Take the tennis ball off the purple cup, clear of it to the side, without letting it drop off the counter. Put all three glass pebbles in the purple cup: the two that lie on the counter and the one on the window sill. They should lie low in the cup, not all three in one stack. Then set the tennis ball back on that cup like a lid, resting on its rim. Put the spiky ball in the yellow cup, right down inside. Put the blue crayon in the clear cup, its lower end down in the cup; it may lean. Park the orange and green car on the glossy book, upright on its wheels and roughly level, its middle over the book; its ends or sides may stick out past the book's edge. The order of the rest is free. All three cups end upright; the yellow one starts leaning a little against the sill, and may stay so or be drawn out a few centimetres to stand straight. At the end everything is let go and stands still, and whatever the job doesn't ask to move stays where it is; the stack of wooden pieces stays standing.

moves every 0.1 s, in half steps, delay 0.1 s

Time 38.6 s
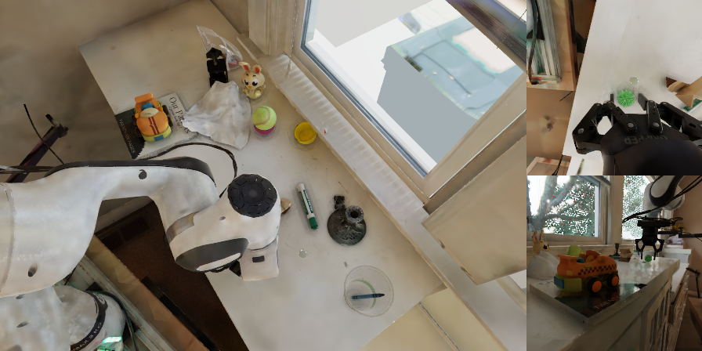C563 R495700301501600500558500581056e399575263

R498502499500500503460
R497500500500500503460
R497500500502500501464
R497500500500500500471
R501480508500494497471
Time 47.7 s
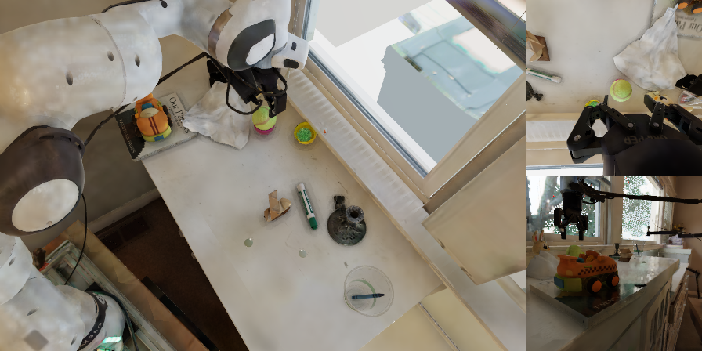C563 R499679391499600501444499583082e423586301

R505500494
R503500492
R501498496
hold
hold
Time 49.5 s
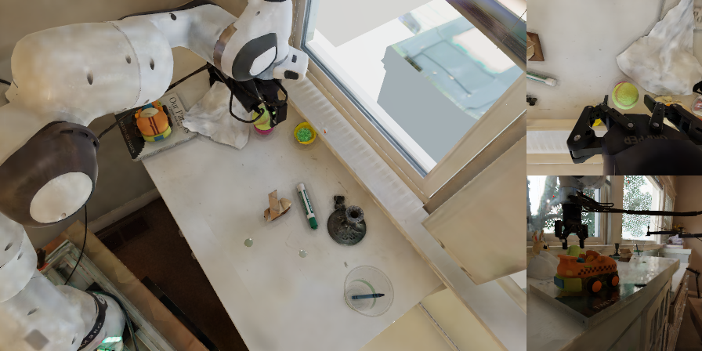C563 R500689390499600497443502582082e425588304

R500524500
R500524500
R500518500
R500514500
R500508500
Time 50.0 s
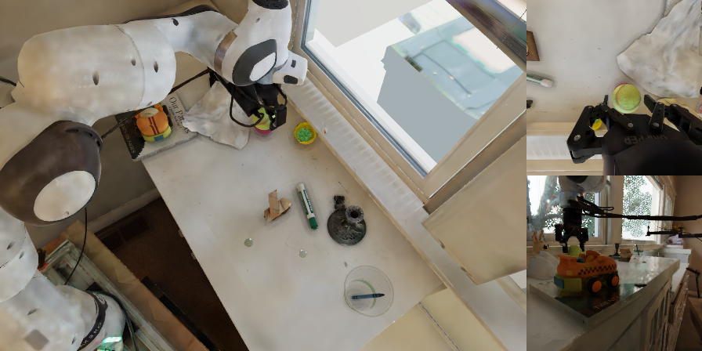C563 R500692390499600497443502582082e426589305

R499506502
R498504499
R497502498
R495498496
R495494496
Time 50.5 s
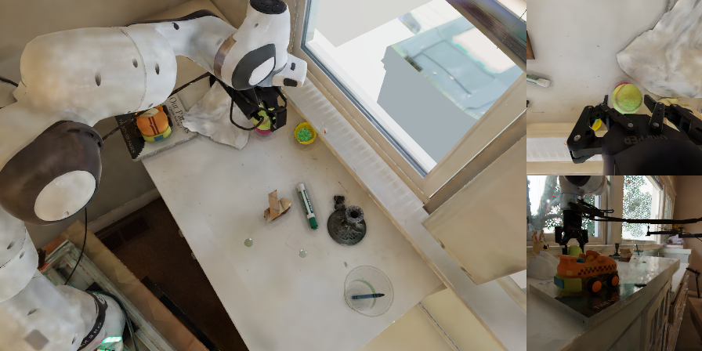C563 R500693391500600499443501582082e426589305

R495492496
R497492498
R497496500
hold
hold
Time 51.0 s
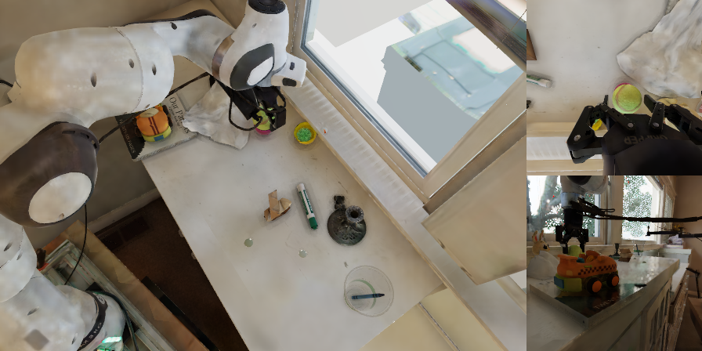C563 R500692390501600499443501582082e425588304

hold
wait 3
R500502503500500503460
R500502503502500501460
R500502503502500501460
R500502503500500500460
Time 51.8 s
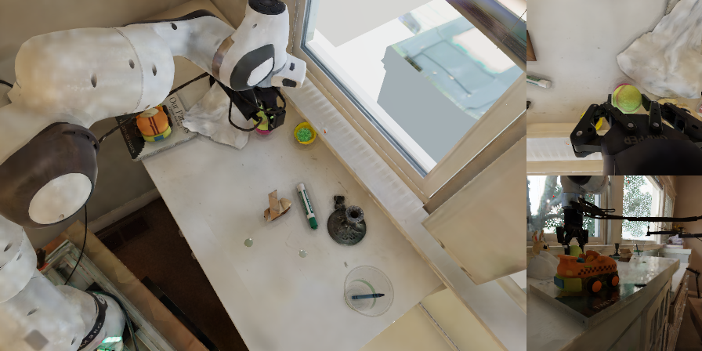C563 R500692390500600500444500583063e425588304

R500502503500500500460
R500502503500500500460
R500488503500500500460
R500472503
R500448500
R501424498
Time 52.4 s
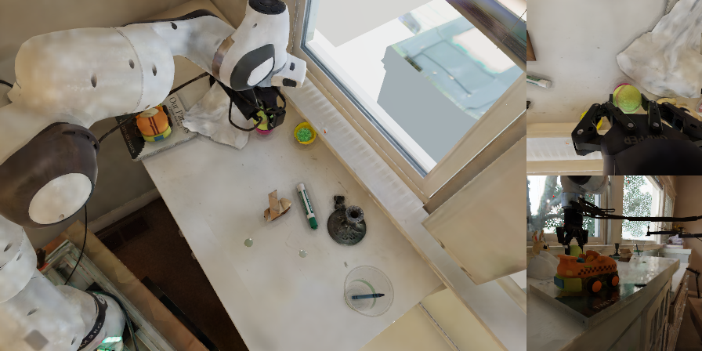C563 R500691391501600500444500583063e425587303

R506436467
R512460439
R518490414
R518514400
R515526400
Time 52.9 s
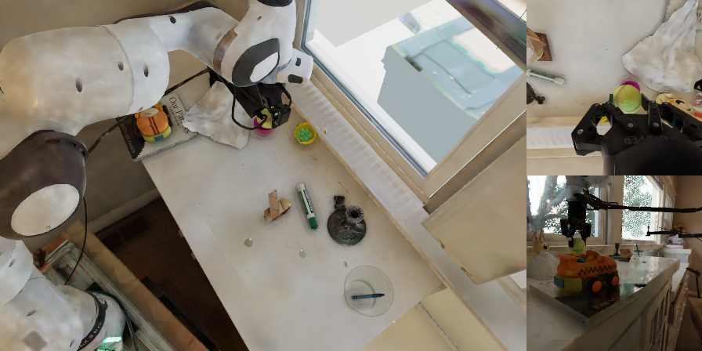C563 R503686383500600500444500583063e424585300

R513526411
R508518431
R501516447
R500514458
R500512466
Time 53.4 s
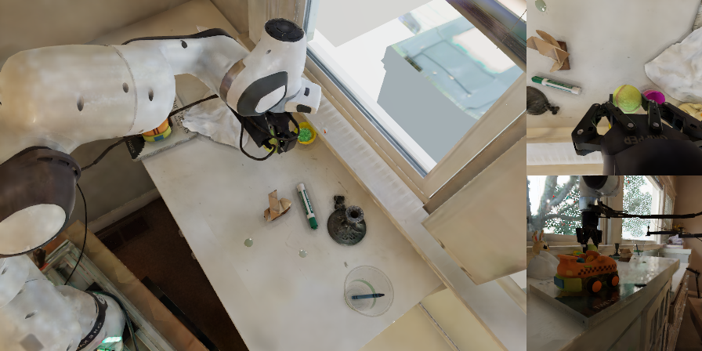C563 R506692371499600499444501583063e424584296

R501510468
R503506472
R501506478
R500506483
R499506487
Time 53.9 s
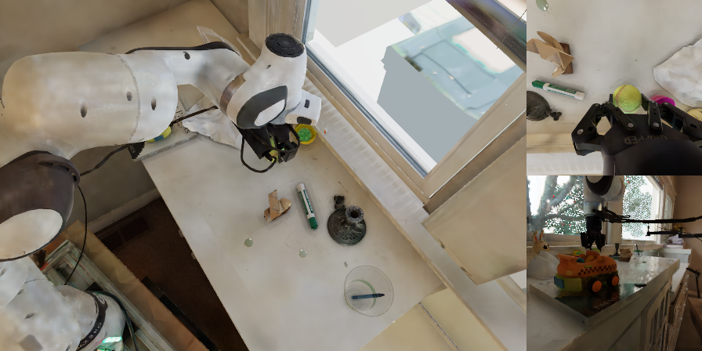C563 R506696367499600499444501583063e424583295

R500508490
R501504491
R503500492
R503498492
R503498492
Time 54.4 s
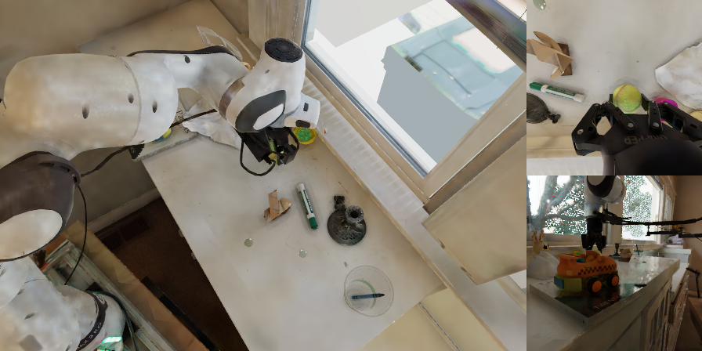C563 R506697367499600499444500583063e424583295

R500498493
R500498493
R499498494
R499498494
hold
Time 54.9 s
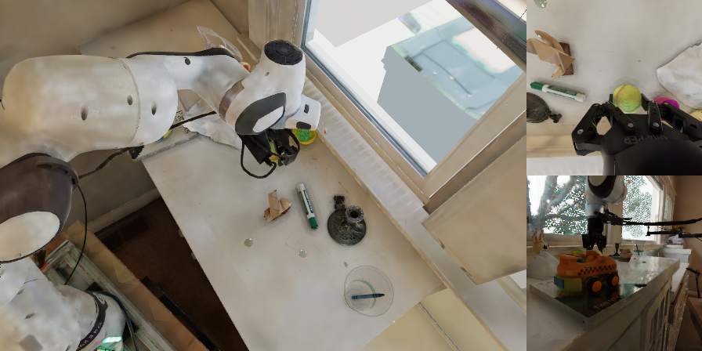C563 R507697366500600500444500583063e423583294

hold
hold
hold
hold
R499500502500500500519
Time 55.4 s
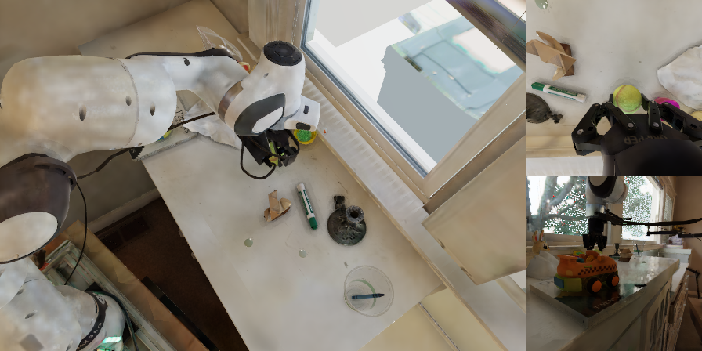C563 R506697366500600500444500583063e423583294

R499500502500500500519
R499500502500500500519
R500500500500500500512
R500472500
R501446498
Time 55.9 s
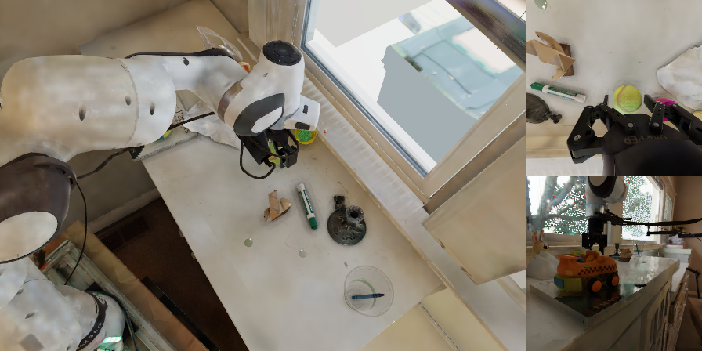C563 R506697366500600500444500583082e422582293

R498420489
R495404479
R491406461
R489414447
R484436427
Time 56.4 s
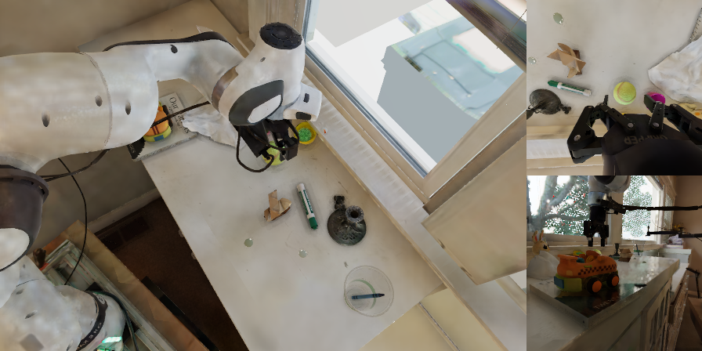C563 R505682364501600502444499583082e418579288

R480456412
R475476398494498501500
R474484392493498500500
R471490390493498500500
R471492390493498500500
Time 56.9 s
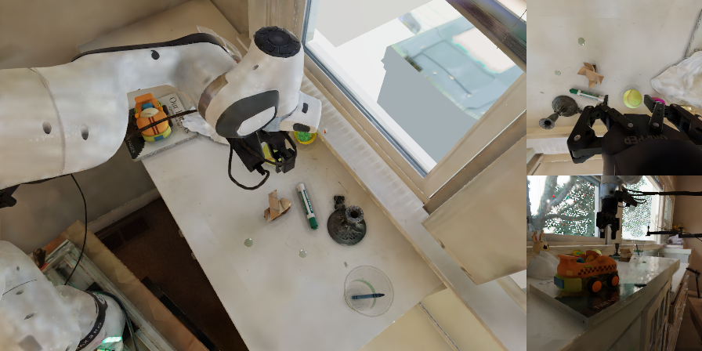C563 R502677349500600502444498583082e410576278

R470494392
R471496393
R471498393
R473502394
R474510395
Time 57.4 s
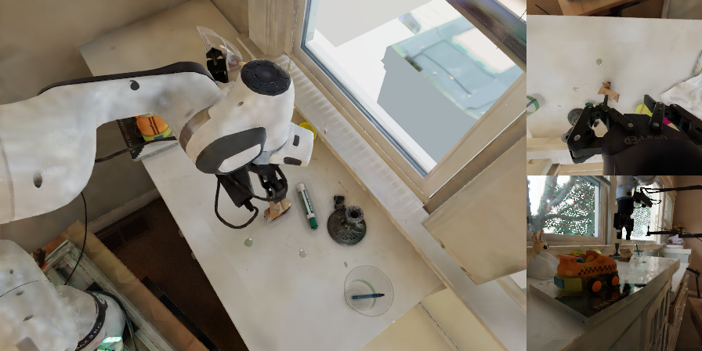C563 R496677331498600501444498583082e402575268

R478516398
R481528407
R487534419497498493500
R493530438497498493500
R500530453497500493500
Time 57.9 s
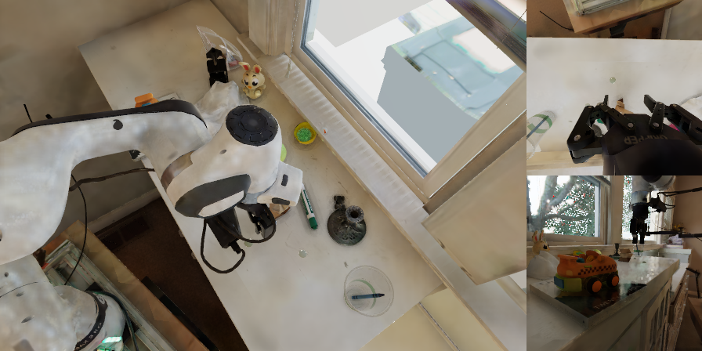C563 R491683316497600501444498583082e396575261

R504526464497500493500
R509524470497500493500
R511520471496498495500
R513516475496498495500
R515512476496498495500
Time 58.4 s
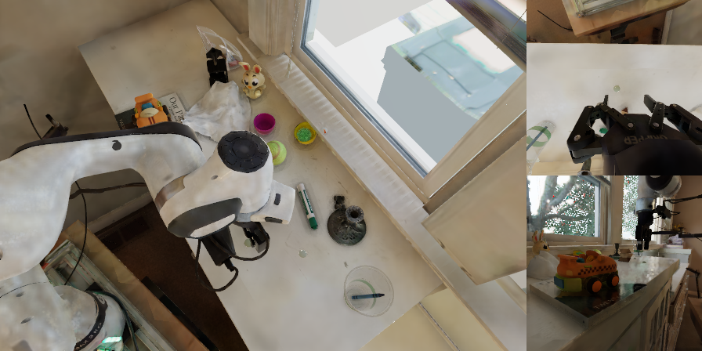C563 R489689313497600502444497583082e394575259

R516512477496500495500
R518512478495500494500
R518512478495500494500
R518508481495498494500
R520504482496500495500
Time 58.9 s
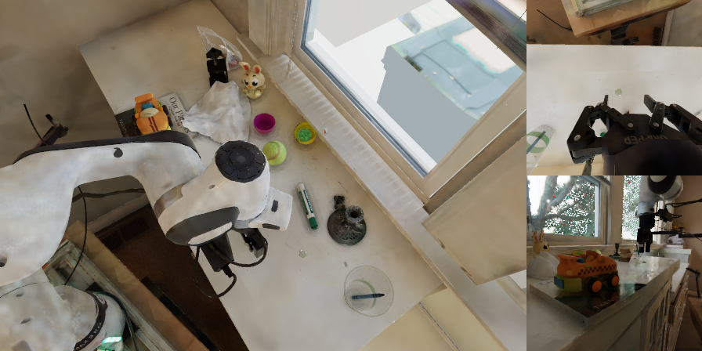C563 R488692311498600502444497583082e394575259

R521500485496500495500
R522496486495500496500
R522496486495498496500
R522496486495498496500
R521496488495500496500
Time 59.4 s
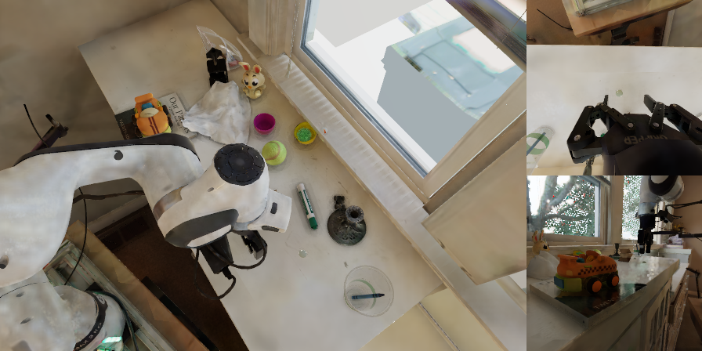C563 R489693310499600501444498582082e394575259

R517496493
R513496499
R508498503
R503500502
hold
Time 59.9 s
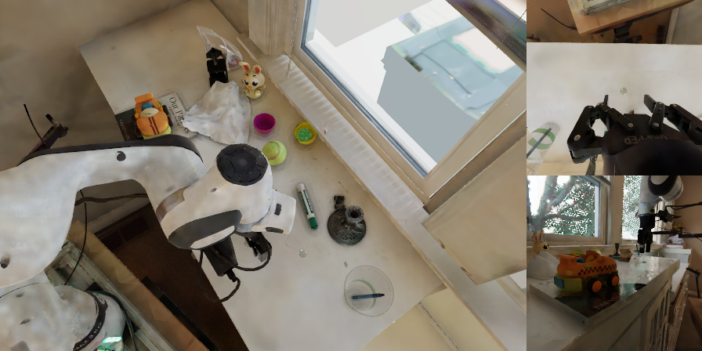C563 R491692309500600500444500583082e395575260

hold
R496500502
R497498500
hold
hold
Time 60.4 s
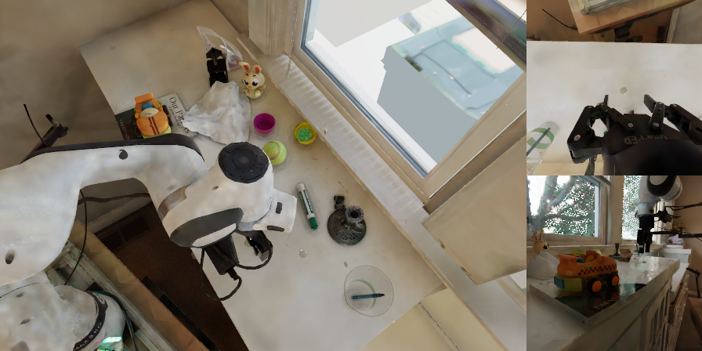C563 R491692309500600500443500582082e396575260

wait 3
R497514500500500500460
R497528500500500500460
R497530500500500500460
R497536500501500498470
R499538502501500498480
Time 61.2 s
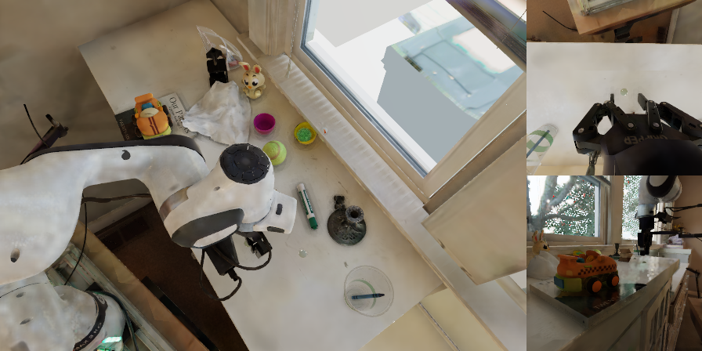C563 R491694309499600499443500582048e397575261

R499536502502500497490
R502534501
R502528501
R502526501
R500526500
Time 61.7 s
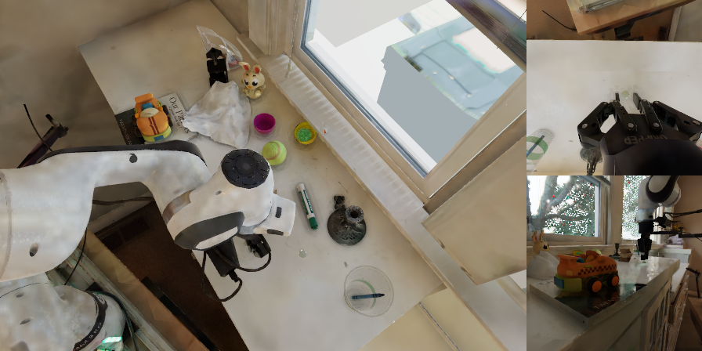C563 R491699309499600498443501582038e399575263

R499526502
R499522502
R499518502
R499512502
R499510502
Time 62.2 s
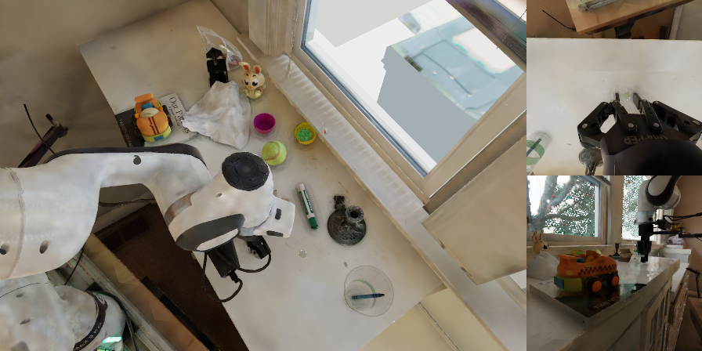C563 R491701309499600498443501582038e400575264

R499508502
R499508502
R499508502
R498506499
hold
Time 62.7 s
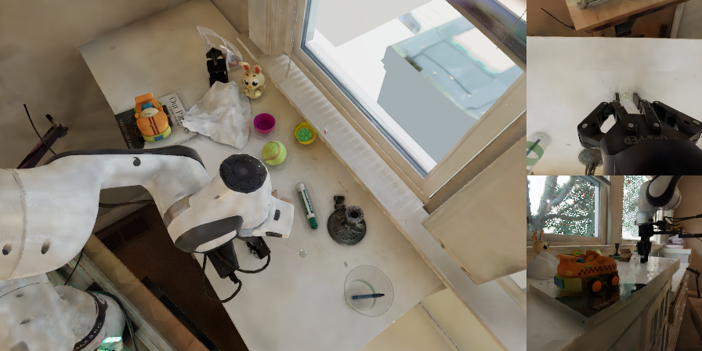C563 R491702309500600499443501582038e400575264

hold
hold
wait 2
R496500502
R496500502502500501462
R496500502502500501462
